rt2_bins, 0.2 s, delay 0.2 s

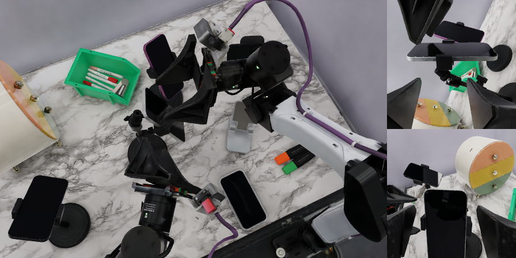R 379 -80 313, 21 97 12, 95 -18 -25, 90. L 298 -26 269, 81 -59 1, -28 -40 -87, 64. Camera 121 -16 853, 30 -15 -94, -41 -91 1

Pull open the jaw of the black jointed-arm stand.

0 128 128 128 128 128 128 1 128 128 128 128 128 128 74
